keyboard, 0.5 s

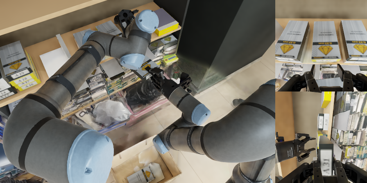R 51 681 542, -62 10 78, 10 99 -5, 30. L -69 646 682, -33 80 50, 83 0 55, 60. Camera 1538, 0 84 54, 100 0 0

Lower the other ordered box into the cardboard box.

R> d34 f32 s14 k3 q15 l11 x30 L> a65 f16 s57 i11 e14 j4
